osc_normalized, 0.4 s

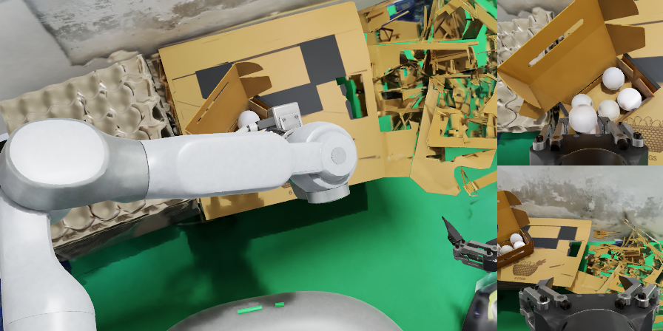R 298 -336 381, 78 21 -60, 25 -97 -1, 97. L 448 9 273, 27 34 -90, 22 -93 -29, 41. Camera 153 32 1382, 25 -3 -97, -12 -99 0

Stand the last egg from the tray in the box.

[0.000, 0.000, 0.000, 0.000, 0.000, 0.000, -1.00, 0.130, -0.022, -0.020, 0.003, 0.005, 0.003, 0.30]
